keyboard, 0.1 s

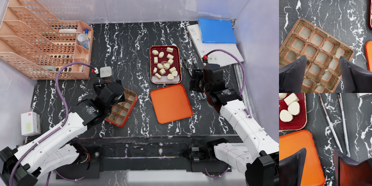R 268 772 328, -1 72 70, 100 4 -3, 49. L -118 742 273, 2 63 77, 99 -14 8, 61. Camera 894, 0 94 34, 100 1 0

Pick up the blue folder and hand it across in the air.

R> d9 f1 w12 i2 q3 l4 x30 L> d3 w4 k4 q2 l3 x1
